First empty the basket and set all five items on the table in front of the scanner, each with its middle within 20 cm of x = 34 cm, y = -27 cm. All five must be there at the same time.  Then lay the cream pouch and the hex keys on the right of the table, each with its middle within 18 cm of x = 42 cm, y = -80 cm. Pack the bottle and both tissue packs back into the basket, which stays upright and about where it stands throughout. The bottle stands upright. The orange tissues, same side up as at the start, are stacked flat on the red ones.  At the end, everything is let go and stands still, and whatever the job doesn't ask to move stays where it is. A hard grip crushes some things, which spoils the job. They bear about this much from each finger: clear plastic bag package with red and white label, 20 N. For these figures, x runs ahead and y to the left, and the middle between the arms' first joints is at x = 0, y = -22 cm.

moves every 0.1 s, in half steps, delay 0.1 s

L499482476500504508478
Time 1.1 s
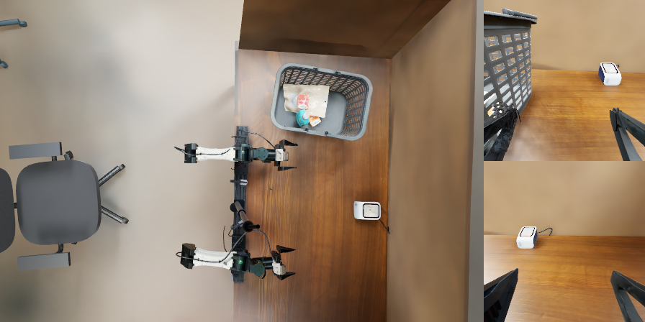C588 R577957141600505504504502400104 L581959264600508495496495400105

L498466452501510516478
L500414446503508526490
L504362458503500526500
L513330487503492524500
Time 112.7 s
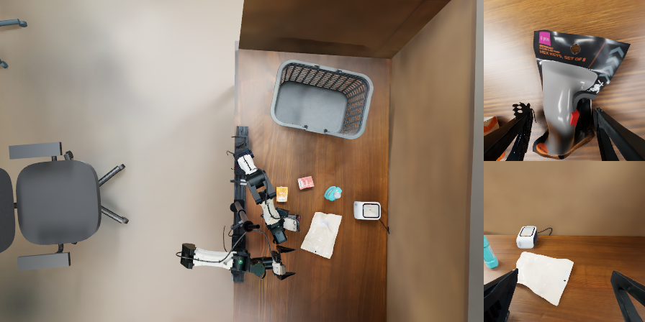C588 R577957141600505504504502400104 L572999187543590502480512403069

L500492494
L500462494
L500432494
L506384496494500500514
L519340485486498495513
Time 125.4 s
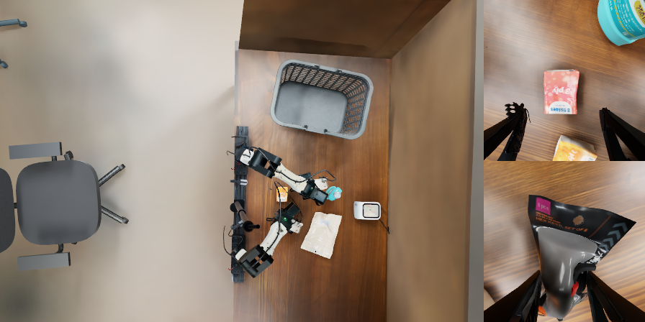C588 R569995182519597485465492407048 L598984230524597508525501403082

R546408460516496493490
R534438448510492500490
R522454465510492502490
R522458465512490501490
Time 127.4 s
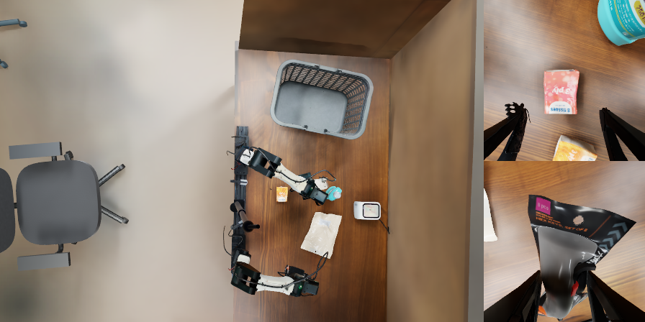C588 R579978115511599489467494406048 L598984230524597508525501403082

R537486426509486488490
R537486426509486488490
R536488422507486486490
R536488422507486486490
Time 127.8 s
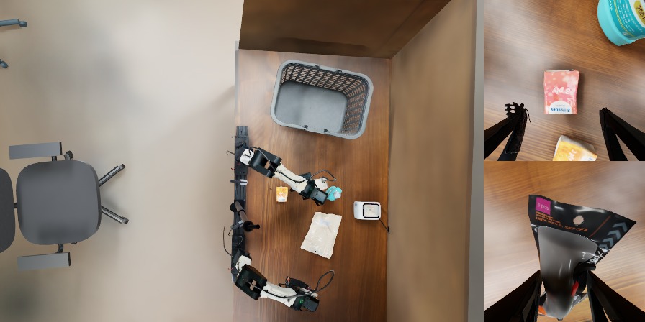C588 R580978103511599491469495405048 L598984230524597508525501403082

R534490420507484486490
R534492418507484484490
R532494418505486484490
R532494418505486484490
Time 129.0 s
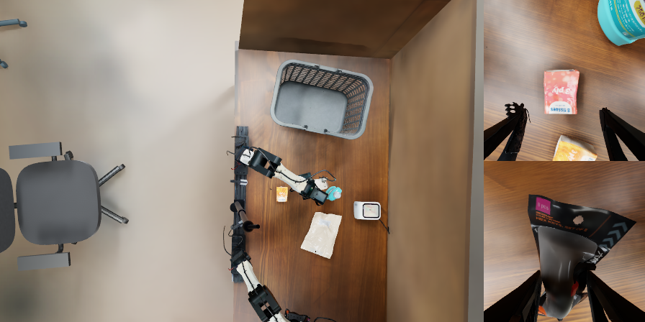C588 R581987062516599495477499403048 L598984230524597508525501403082

R528514449501490482490
R529516467501492482490
R531518477501494482490
R529524481503494484490
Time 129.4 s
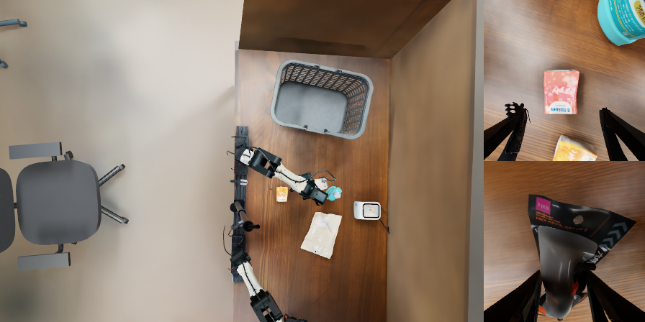C588 R581993054519598494480498402048 L598984230524597508525501403082

R522526489505496486490
R520524491505496488490
R518520495507498488490
R516522499507498488490
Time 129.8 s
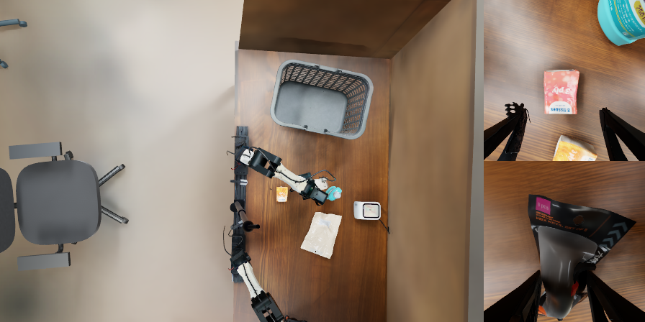C588 R582997052520598494481497402048 L598984230524597508525501403082

R516518499507498488490
R514518501508498490490
R514520503510498490490
R514520503510498490490
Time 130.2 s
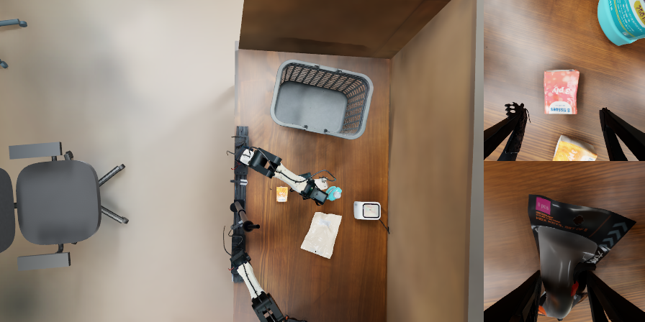C588 R583999051520598493481497402048 L598984230524597508525501403082

R512516505510498490490
R514510503507498488490
R514506503507498488490
R514506503508498490490
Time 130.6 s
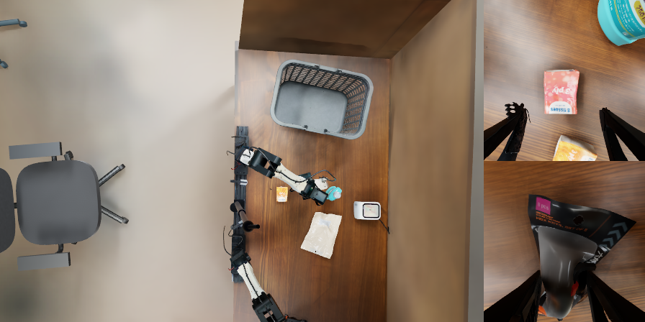C588 R582999051520598494481497402048 L598984230524597508525501403082

R514506505508498490490
R514506505508498490490
R512504503508500490490
R510504504506500494490
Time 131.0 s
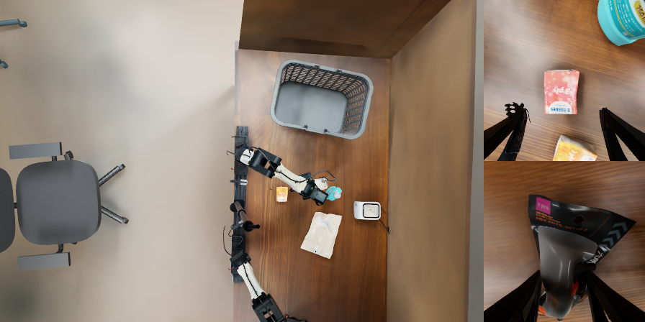C588 R583999051523597495481500402048 L598984230524597508525501403082

R508504502504500496490
R508504502
R508504502
R506502502
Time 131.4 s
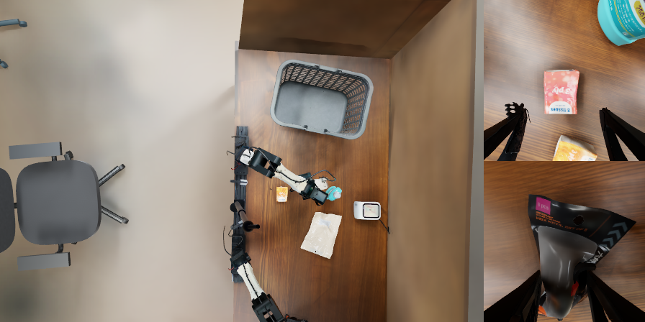C588 R583999051525597496481501402048 L598984230524597508525501403082

R502504500
hold
hold
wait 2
R500502502500500500532
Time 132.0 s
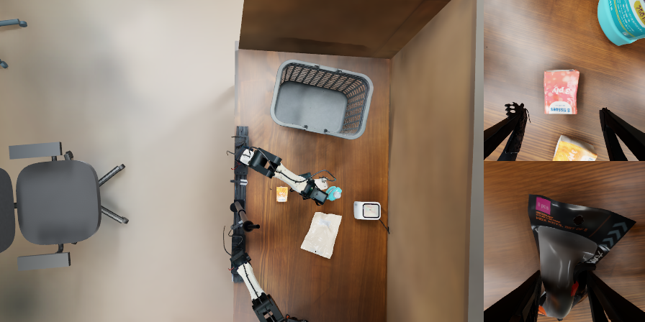C588 R584999051525597497481501402048 L598984230524597508525501403082

R500502502500500500532
R498502502500500500525
R494500502
R494500500
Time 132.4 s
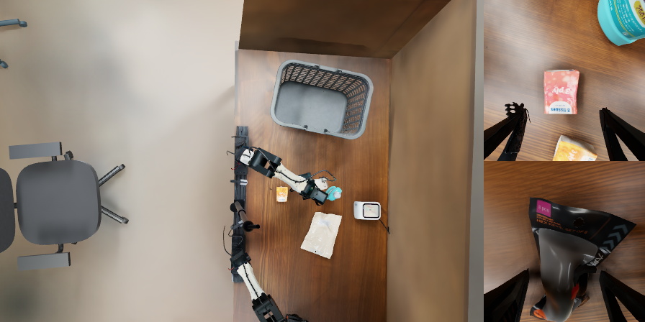C588 R585999051526596497481502402078 L598984230524597508525501403082

R494500500
R494470500
R494442500
R498392502
R508346494488498497500
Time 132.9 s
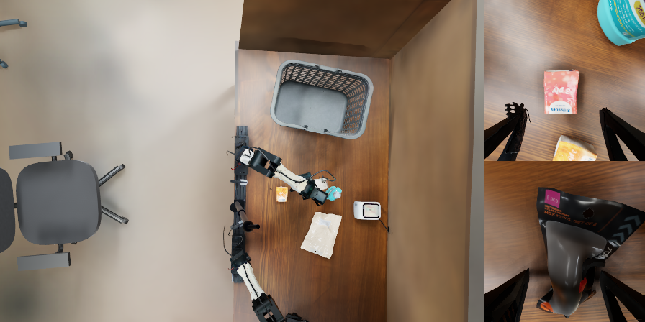C588 R582999055522598504481508402078 L598984230524597508525501403082

R517358479480498491500
R528348499469492487500
R526350537470486491500
R525368565470482493500
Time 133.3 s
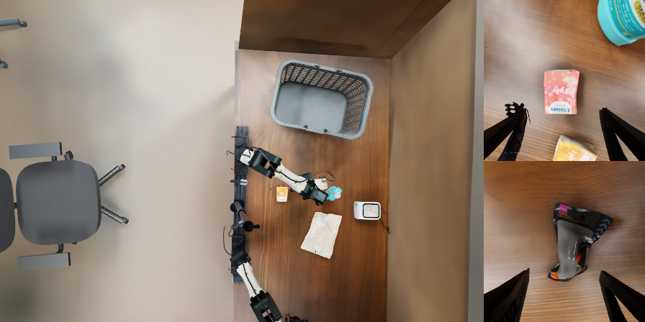C588 R584982056524597499484503401078 L598984230524597508525501403082

R523392575468480491500
R514420577472482495500
R506444554476488497500
R506452554476488497500
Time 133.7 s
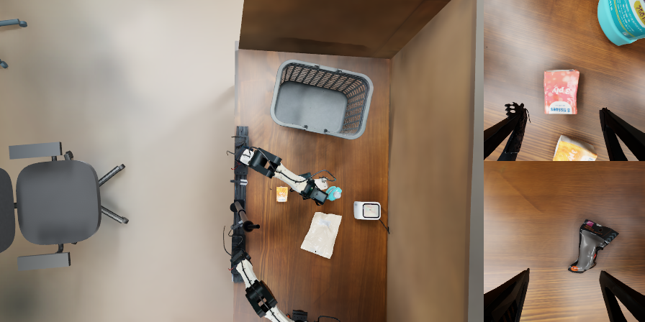C588 R588971069528596492495493400078 L598984230524597508525501403082

R509454562472488495500
R512452578470484495500
R506452552476490493500
R504458548476492493467
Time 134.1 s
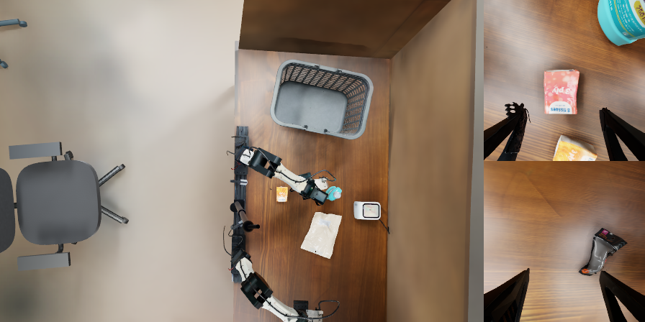C588 R590968081530594486506483402078 L598984230524597508525501403082

R504466554474492491467
R507466576472486493485
R508462580471486489500
R505464576469486487500
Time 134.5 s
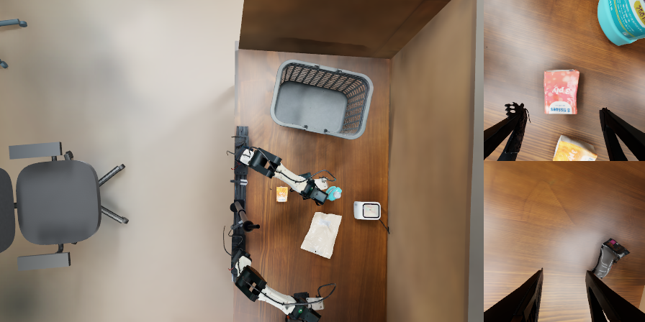C588 R593967093535591479515473405046 L598984230524597508525501403082

R503470574469488489500
R501474574471488489500
R501474572471488487500
R501474570471490485500
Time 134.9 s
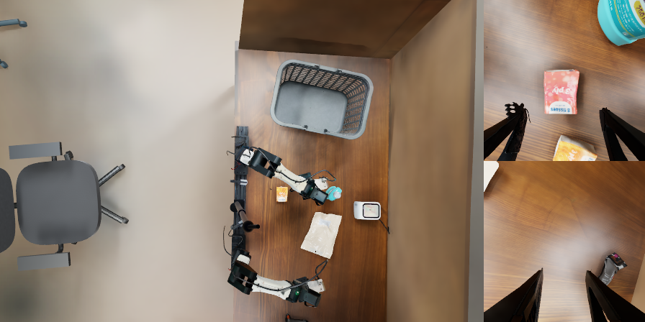C588 R594967109541587474526461411046 L598984230524597508525501403082

R501474568469488483500
R499476568469490483500
R497476566471490483500
R499476564471490481500
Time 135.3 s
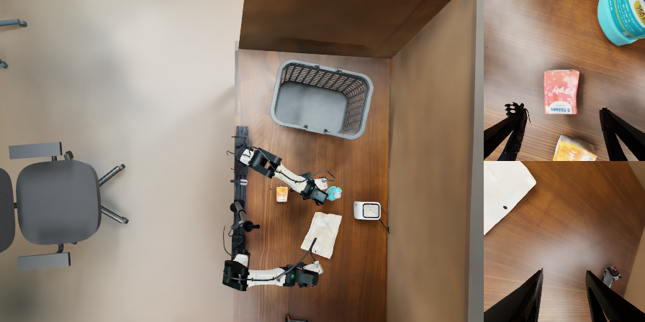C588 R595968124549582470535449421046 L598984230524597508525501403082

R499476564471490479500
R499476564473490479500
R497476564473490477500
R497476562473490475500
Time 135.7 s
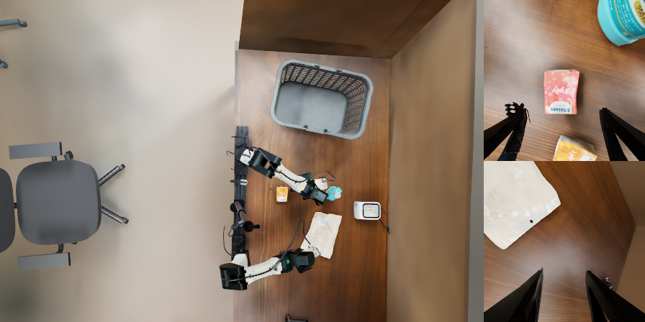C588 R596969138559574468541438433046 L598984230524597508525501403082

R497476562473490475500
R495478562475490477500
R497484562475490477500
R495492562475490477500
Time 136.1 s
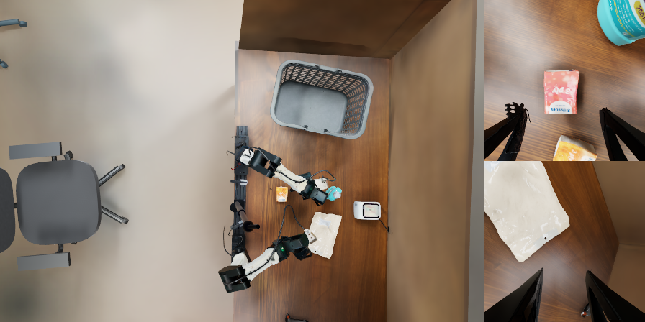C588 R596970153569565469543428446046 L598984230524597508525501403082

R493498558475492479500
R492498550477494479500
R494496538479496481500
R495492528483498481500
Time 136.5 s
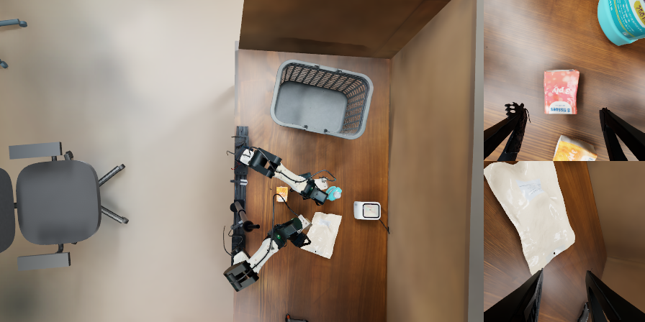C588 R595973164576558470544421458046 L598984230524597508525501403082

R497488518485500483500
R496492508489502486500
R498496500491504488500
R498498498494504490500
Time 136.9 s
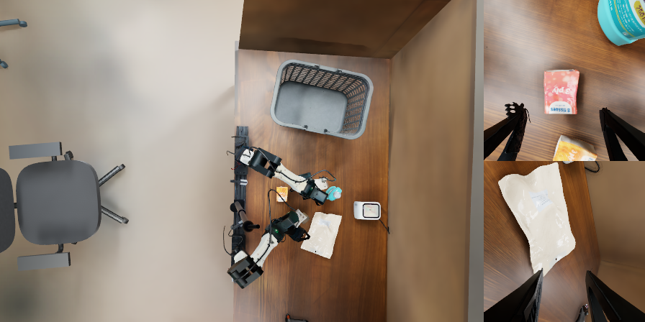C588 R595976169579553469541416463046 L598984230524597508525501403082

R498498498494502492500
R498498498496502490500
R498498498496502490500
R496498498494502492500
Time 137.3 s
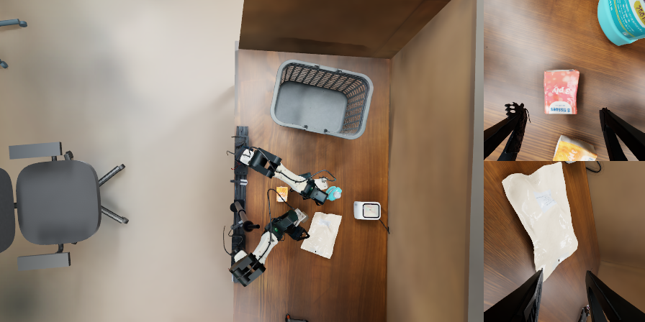C588 R595979169580551469540416464046 L598984230524597508525501403082

R498492498494502492500
R500486498496502492500
R500482496496502492500
R500480496496504492500
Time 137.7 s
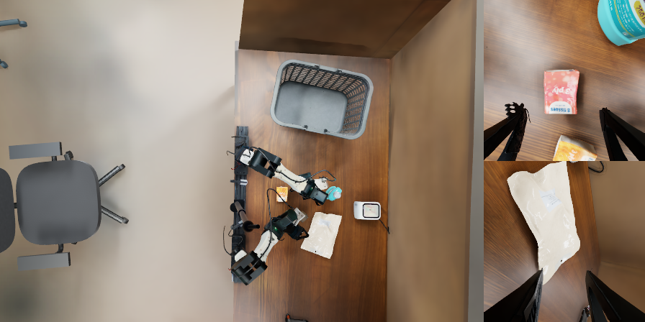C588 R595980169580551469541416465046 L598984230524597508525501403082

R500480496498504492500
R500480496498504492500
R500482498498502492500
R500484498500502494500
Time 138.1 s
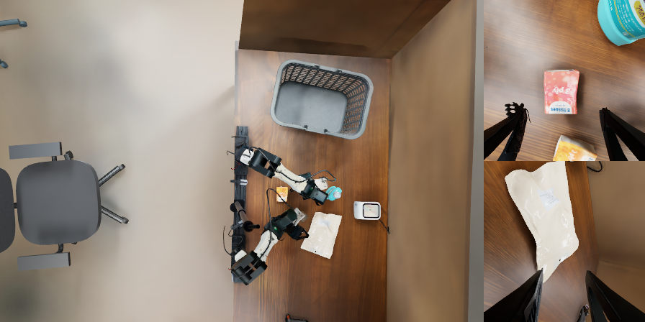C588 R594979169580550467539414466046 L598984230524597508525501403082

R500488500
R500490500
R500494500
R500496500
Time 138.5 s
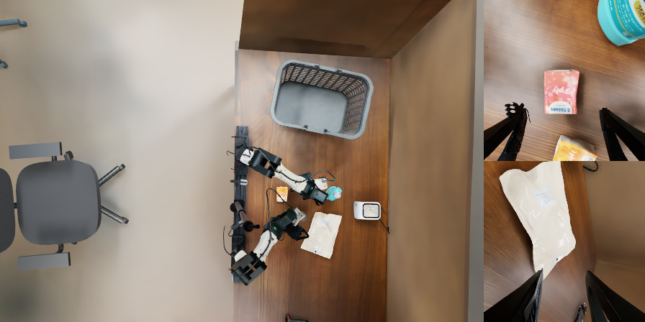C588 R595978169581548467537414466046 L598984230524597508525501403082

hold
hold
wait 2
R498530502500496500500
R498560502500494500500
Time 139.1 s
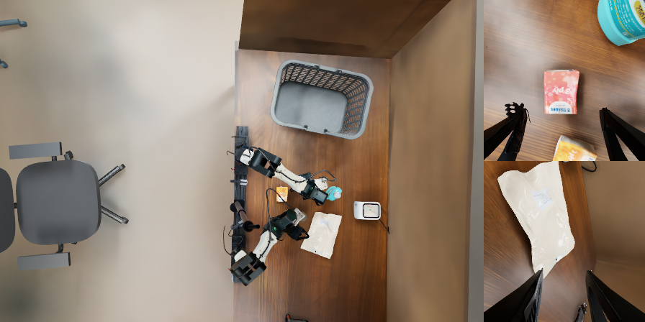C588 R595978169582547468535414464046 L598984230524597508525501403082

R494588498494492506500
R488608495489490513500
R490596496491488512500
R494578498493490512500
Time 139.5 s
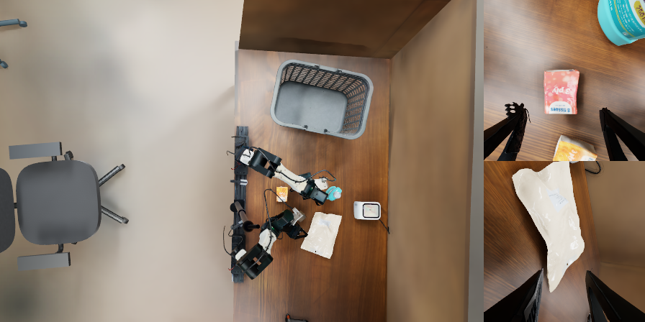C588 R594990169584545470534413465046 L598984230524597508525501403082

R500562498494494510500
R508544496496496508500
R510532492496496508500
R518522489496498508500
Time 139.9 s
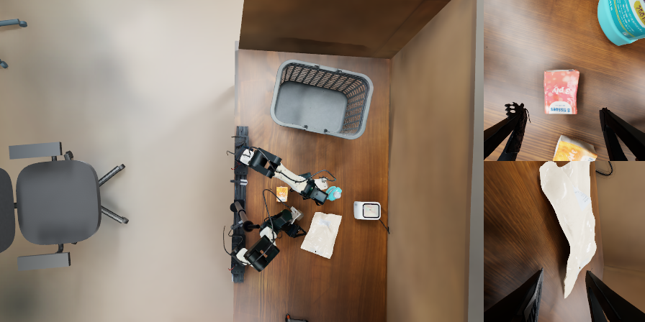C588 R595995170585545472536413467046 L598984230524597508525501403082

R523520487496498508500
R533518486496498508500
R542514490498496506500
R550514492500496506500
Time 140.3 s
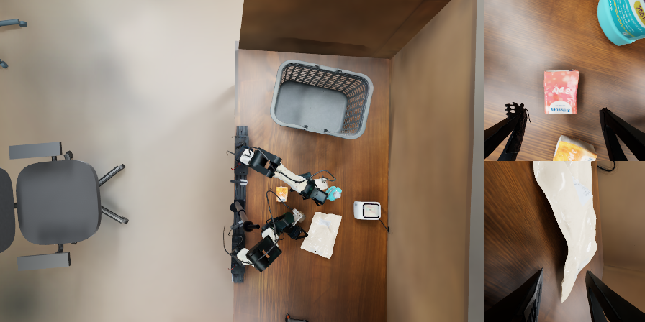C588 R598996166584546470536413467046 L598984230524597508525501403082

R552514496500494506500
R554514496500494506500
R554514496500494506500
R544514498500494506495
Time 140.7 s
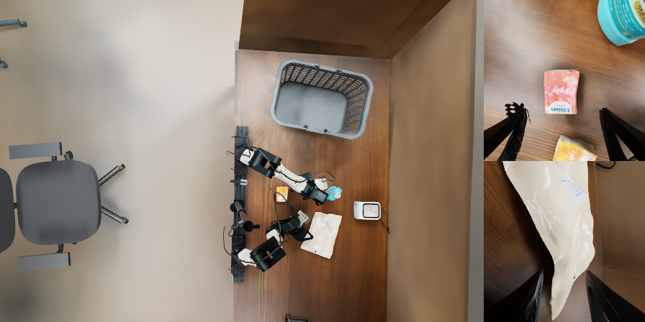C588 R604996164583546470536413467046 L598984230524597508525501403082

R534514500500494506495
R524512505500494504494
R520510507502496504494
R516508505502496502494
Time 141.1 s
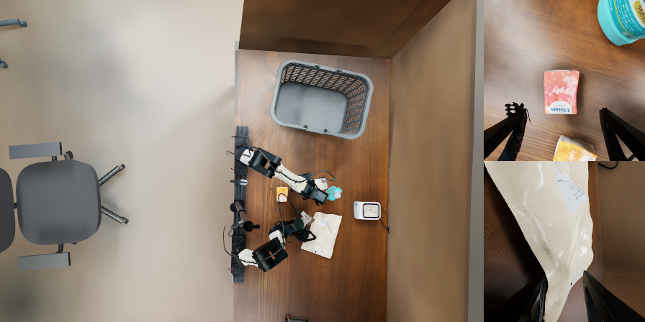C588 R608996163583547470538413469037 L598984230524597508525501403082

R516506505502498502494
R514504503502498504494
R514502503502498502494
R514496503502498502494
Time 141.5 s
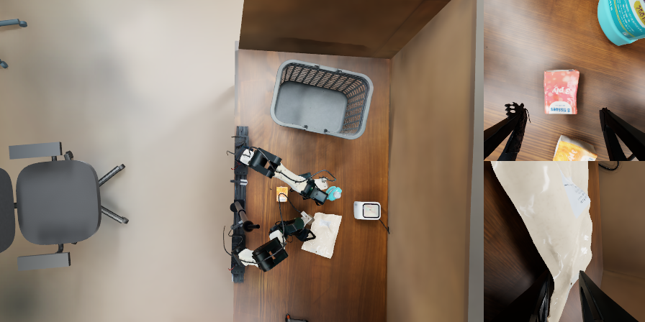C588 R608997163583548471539413469029 L598984230524597508525501403082

R516492503504498500494
R516488505504498500494
R518482505504498498494
R518478505504498498494
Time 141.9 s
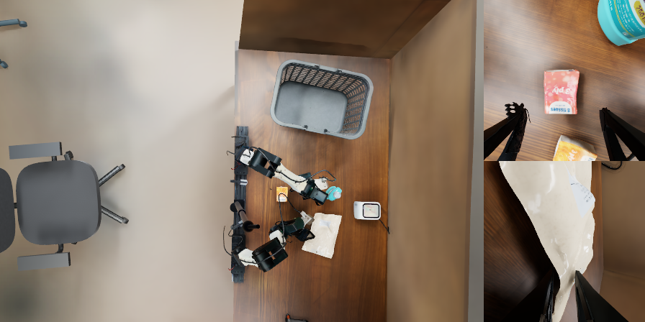C588 R607997163582549470540414470021 L598984230524597508525501403082

R518476505506498498494
R518474505506500498494
R520474505506498498494
R518476505506498498495
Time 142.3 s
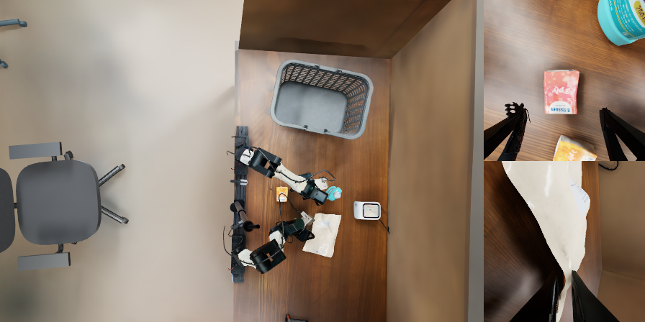C588 R608994163583548470540413470012 L598984230524597508525501403082

R516478505
R516482507
R518484507
R520486507506500496500
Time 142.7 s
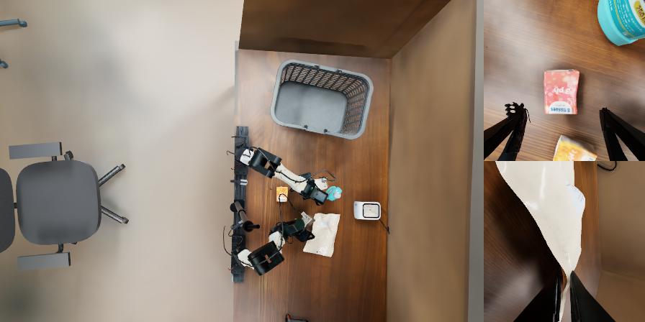C588 R607993163582549471541414470010 L598984230524597508525501403082

R520486507506500496500
R520486507
R520486507
R516488505
R508494502
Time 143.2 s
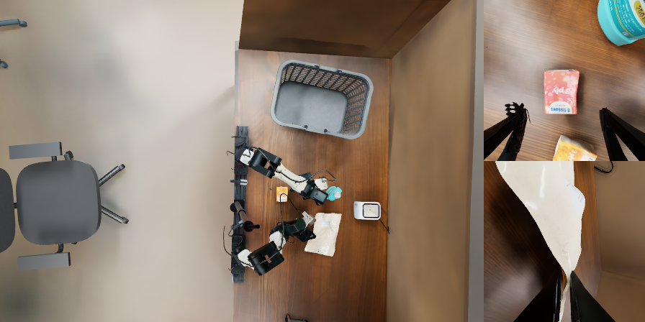C588 R609991164583548471539414469010 L598984230524597508525501403082

R504498500
hold
hold
hold
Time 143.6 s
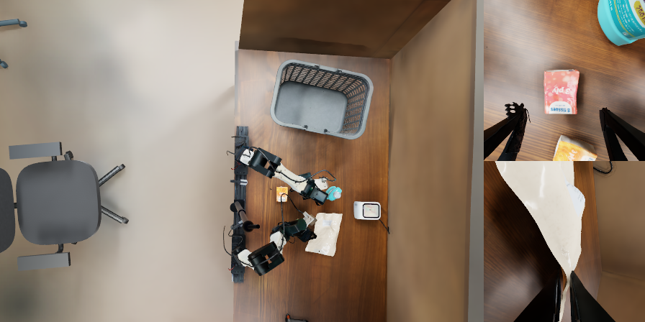C588 R610991164583548472540414468010 L598984230524597508525501403082

hold
R502474502
R502448502
R493406482500498498500
R484380465
R485402441500500496500
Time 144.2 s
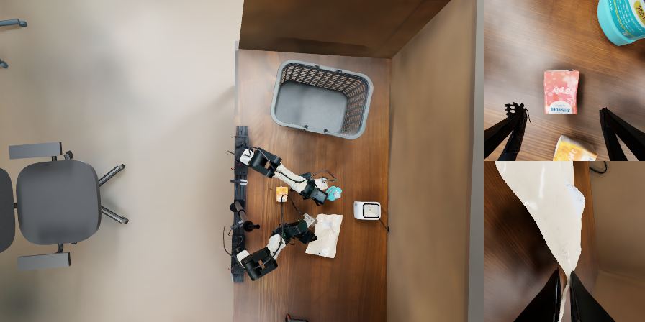C588 R607979160582550471541414469010 L598984230524597508525501403082

R493440432500502498500
R495480426494502506500
R492504450492498510500
R496512450494498508500
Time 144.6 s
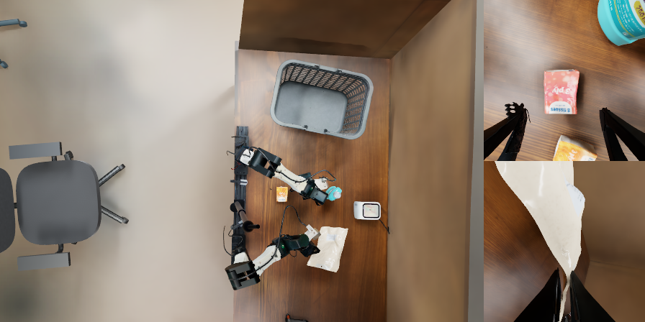C588 R608967148582546467535413466010 L598984230524597508525501403082

R499518440494498510500
R501520424494502510500
R505520426494502508500
R509522430494500506500
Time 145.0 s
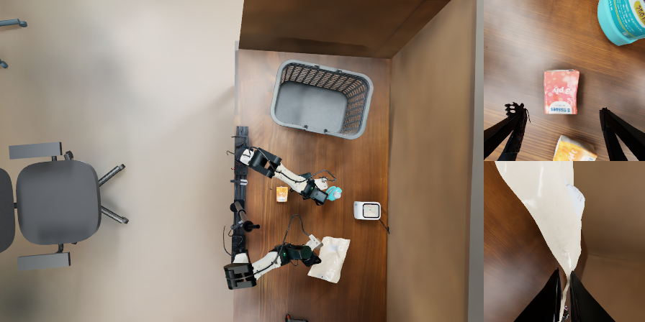C588 R610966135580547463535413465010 L598984230524597508525501403082

R511526429494500506500
R513534429494500510500
R515544431497500512500
R519540433496498510500
